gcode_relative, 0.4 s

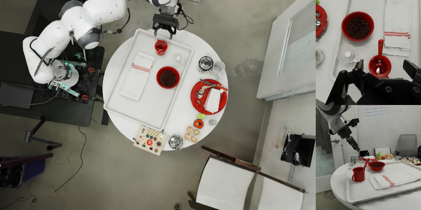R 616 305 220, -4 -52 -85, -99 11 -2, 84. Camera 675 -247 1351, -2 11 -99, 99 15 0

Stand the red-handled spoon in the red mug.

G91 G1 X-0.5 Y-0.4 Z-2.5 A-0.2 B0.0 C0.1 S84.0
